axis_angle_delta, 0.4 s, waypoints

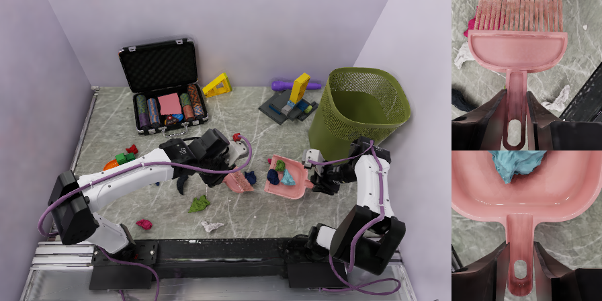R 186 -309 129, 21 55 -81, 95 -31 4, 26. L 195 7 172, 28 -48 -83, -86 -51 1, 21. Camera -180 9 947, 52 -3 -85, -2 -100 3

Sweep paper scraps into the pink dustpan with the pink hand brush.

right position: 2.7 0.8 5.9; rotation: 0.72 -0.05 -0.69 9.9; gripper: 0.0
left position: 0.5 -4.1 0.0; rotation: 0.04 0.00 1.00 13.3; gripper: 0.0
